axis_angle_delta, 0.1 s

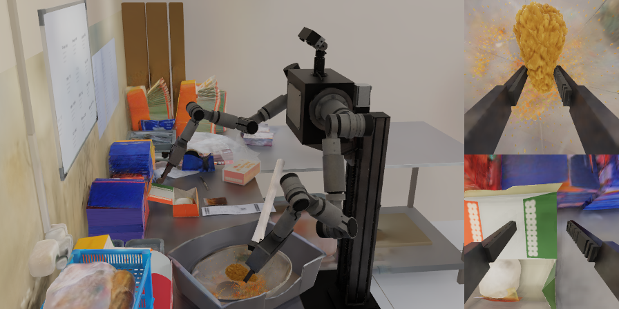R 616 -84 108, 50 6 -86, -2 -100 -8, 61. L 340 592 70, 38 -28 -88, -59 -81 0, 31. Camera 511 1777 885, -9 -93 -34, -100 10 0

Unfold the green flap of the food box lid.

right position: -1.5 0.2 -1.0; rotation: -0.44 0.89 -0.11 4.4; gripper: 6.1
left position: 0.1 0.0 1.8; rotation: -0.48 -0.58 0.66 0.1; gripper: 2.5
